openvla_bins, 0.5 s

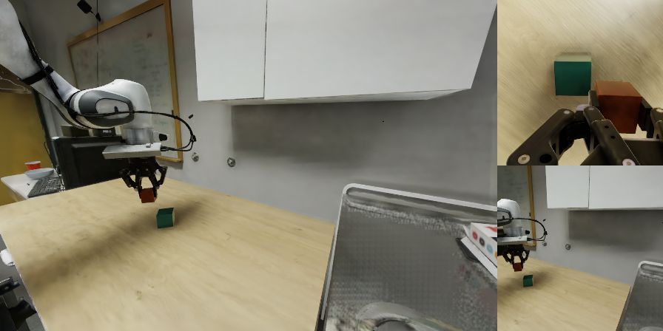R -340 97 590, 1 97 25, -97 7 -24, 39. Camera 365, 2 -97 -24

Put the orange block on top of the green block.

140 129 130 129 127 127 1
